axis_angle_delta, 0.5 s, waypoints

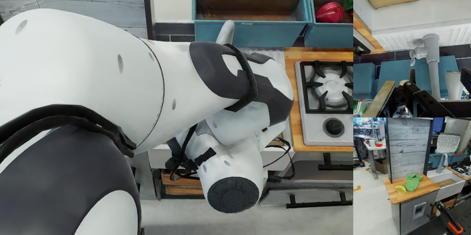R 627 -306 144, 76 -10 -64, 15 99 2, 63. Camera 230 -196 922, 41 0 -91, 0 -100 0

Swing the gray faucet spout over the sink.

position: 1.0 3.5 3.2; rotation: 0.07 0.69 -0.72 10.5; gripper: 6.3
